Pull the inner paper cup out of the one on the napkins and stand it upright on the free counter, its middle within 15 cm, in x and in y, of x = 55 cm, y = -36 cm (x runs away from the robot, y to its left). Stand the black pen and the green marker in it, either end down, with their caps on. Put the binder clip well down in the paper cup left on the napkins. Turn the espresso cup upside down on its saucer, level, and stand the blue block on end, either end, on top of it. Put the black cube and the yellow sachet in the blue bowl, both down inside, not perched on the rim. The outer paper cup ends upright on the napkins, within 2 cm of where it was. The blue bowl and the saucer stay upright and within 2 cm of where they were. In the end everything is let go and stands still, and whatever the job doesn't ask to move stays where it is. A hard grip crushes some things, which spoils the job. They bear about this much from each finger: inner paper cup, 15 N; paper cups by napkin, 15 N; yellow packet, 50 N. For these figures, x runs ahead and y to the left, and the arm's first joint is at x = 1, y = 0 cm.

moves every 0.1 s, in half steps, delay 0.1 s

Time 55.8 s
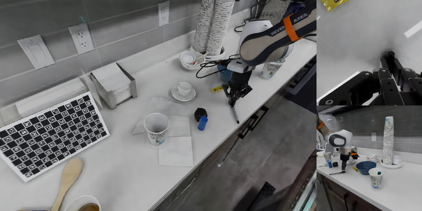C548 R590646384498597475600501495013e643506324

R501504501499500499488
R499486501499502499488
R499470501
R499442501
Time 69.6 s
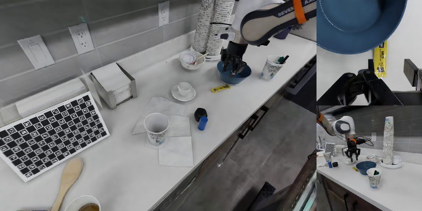C548 R585625412504600502536500407047e644505323

R473508494496498504500
R483506495
R486506495
R486508495
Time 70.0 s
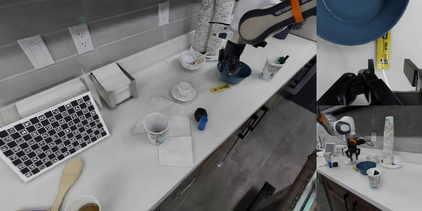C548 R582625412500600501535501406047e644506324

R486508495
R487508496
R491506498
hold
hold
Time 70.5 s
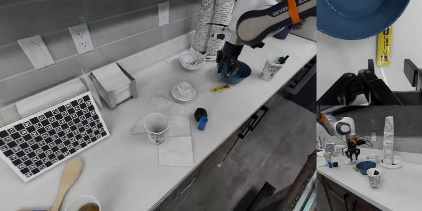C548 R580626412500600500536500407047e643506325

R506498500
R507496498
R505496497
R504496496
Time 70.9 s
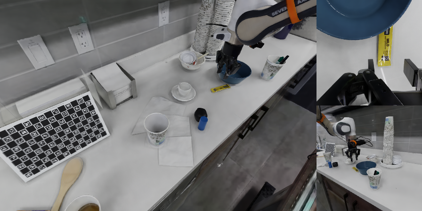C548 R580626412500600500536500407047e643507325

R503496497
R503498497
R501498499
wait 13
R501522496
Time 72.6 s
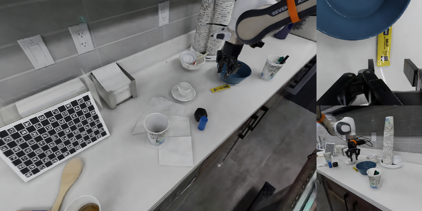C548 R580626412500600500536500407047e643506325

R503542494
R504562493
R500578497
R497566503
R495566506
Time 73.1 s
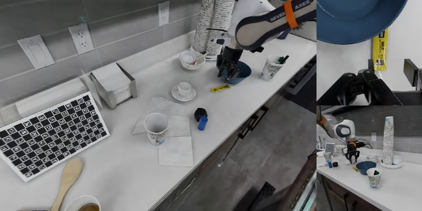C548 R582632410501600498536498407047e642507326

R493560510
R493556510
R495546512
R495542512
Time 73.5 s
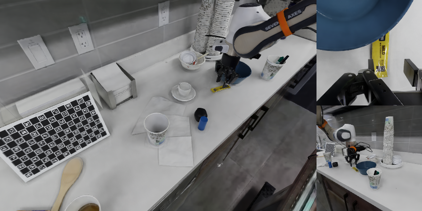C548 R582639409500600497536497407047e641509329

R495538512
R495536512
R495536512
R496536513
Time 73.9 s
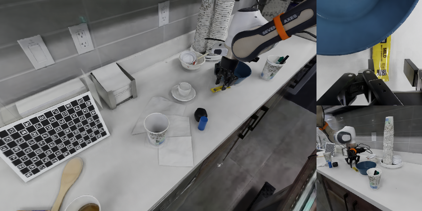C548 R582642409500600497536497407047e640510330

R496536513
R496534513
R496528513
R495522512
